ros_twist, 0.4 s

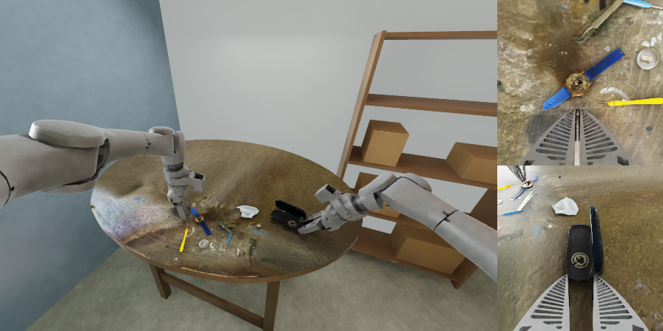R 447 -194 18, 35 49 -80, 81 -58 0, 41. L 494 279 15, 1 1 -100, -100 -1 -1, 4. Base. Camera -110 25 609, 87 0 -50, 1 -100 1

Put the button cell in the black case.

right_twist: {linear: {x: 0.000, y: 0.000, z: 0.000}, angular: {x: 0.00, y: 0.00, z: 0.00}}
right_gripper: {position: 0.035}
left_twist: {linear: {x: -0.001, y: 0.000, z: -0.004}, angular: {x: 0.00, y: 0.01, z: 0.00}}
left_gripper: {position: 0.000}
cmd_vel: {linear: {x: 0.000, y: 0.000}, angular: {z: 0.000}}
